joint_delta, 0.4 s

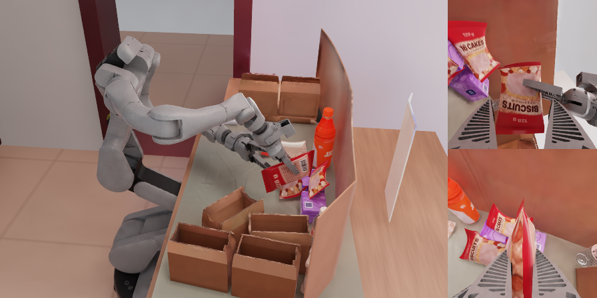R joints 36 -58 -109 -109 130 -37 -41, 640 -153 223, 56 18 -81, 28 -96 -1, 42. L joints 83 0 8 -111 -73 35 -5, 554 -88 202, 73 -68 5, -24 -18 96, 113. Camera 510 -1555 1256, -8 82 -56, 100 10 0

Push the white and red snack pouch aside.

R595547497674628292468494 L528598426298493620735480
